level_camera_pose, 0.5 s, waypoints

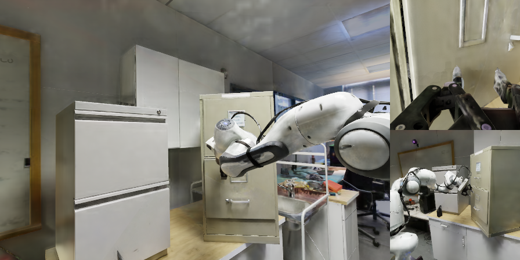R 137 197 960, 6 67 74, -8 75 -66, 48. Camera 552, 0 -3 100, 100 3 0
R534549490506567574492575434048

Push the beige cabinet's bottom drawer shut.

R536543490510562578493578438048
